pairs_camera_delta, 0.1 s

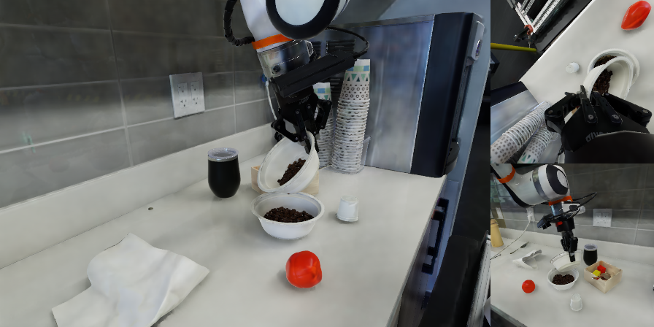R 139 -33 621, 36 85 39, -89 43 -12, 6. Camera 339, -4 -95 -32

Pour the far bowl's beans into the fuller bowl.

position x=+37 y=-10 z=-8 rotation rx=+1.1 ry=+1.1 rz=-5.2 grip=+1
